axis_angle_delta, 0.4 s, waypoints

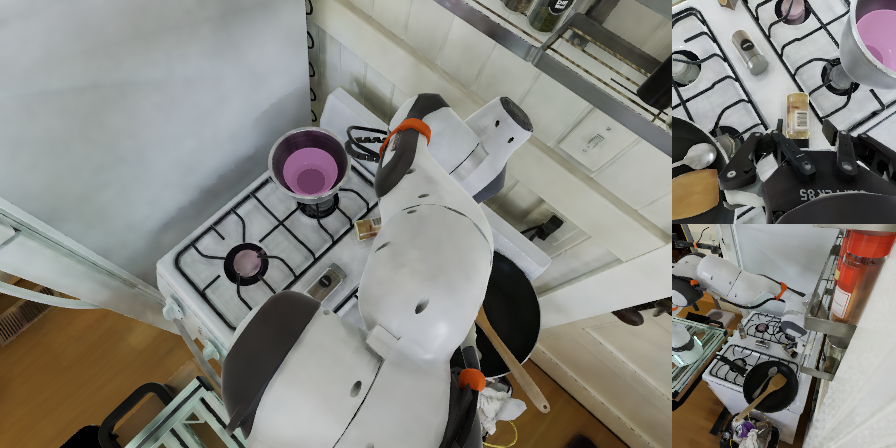R 587 201 77, -39 25 -89, 54 84 0, 62. Camera 258 48 879, 28 25 -93, 70 -72 1

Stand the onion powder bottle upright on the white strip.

position: 0.9 -0.8 -5.5; rotation: -0.21 -0.28 -0.94 1.5; gripper: 6.1
